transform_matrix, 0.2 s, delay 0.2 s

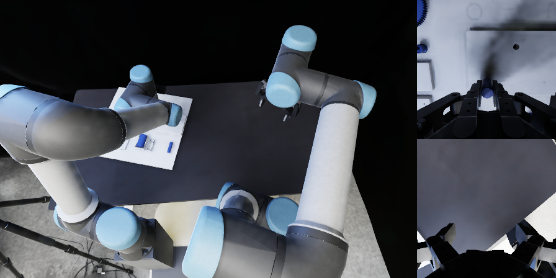R 323 -254 313, 0 0 -100, -69 -73 0, 85. L 482 188 54, -3 0 -100, -26 -97 1, 15. Camera -166 -8 1007, 49 -3 -87, -6 -100 0
right matrix: 0.725 -0.689 -0.002 0.323 -0.689 -0.725 -0.003 -0.254 0.000 0.004 -1.000 0.313; gripper: 0.085
left matrix: 0.966 -0.256 -0.027 0.482 -0.256 -0.967 -0.001 0.188 -0.025 0.008 -1.000 0.054; gripper: 0.015

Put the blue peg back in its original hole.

right matrix: 0.726 -0.688 -0.003 0.323 -0.688 -0.726 -0.003 -0.254 0.000 0.004 -1.000 0.313
left matrix: 0.966 -0.256 -0.027 0.482 -0.256 -0.967 -0.001 0.188 -0.025 0.008 -1.000 0.056; gripper: 0.030
